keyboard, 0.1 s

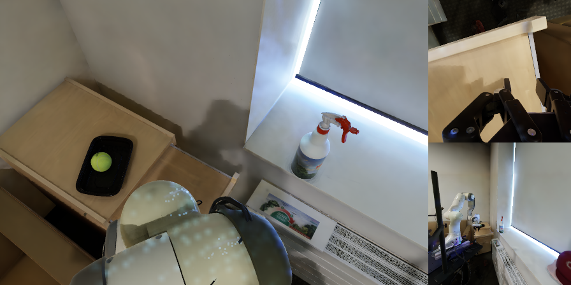R -138 988 270, -11 99 4, -74 -5 -67, 42. Camera 1024, 0 85 52, 100 0 0

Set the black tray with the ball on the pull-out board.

> a13 r5 w24 k1 e5 j1
